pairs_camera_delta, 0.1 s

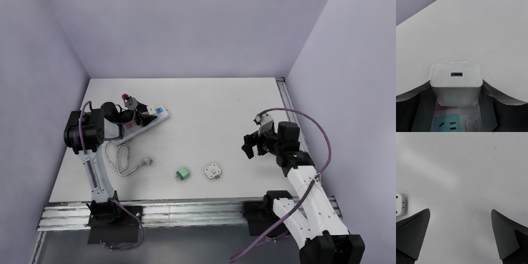R 223 42 819, -43 -30 85, 85 -44 28, 87. L -224 -96 969, 90 -36 24, 43 79 -44, 54. Camera 857, 2 -51 -86

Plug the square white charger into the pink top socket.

R: position x=+0 y=+0 z=+0 grip=+1 | L: position x=-6 y=+23 z=-7 rotation rx=-4.7 ry=+3.3 rz=+3.7 grip=-41
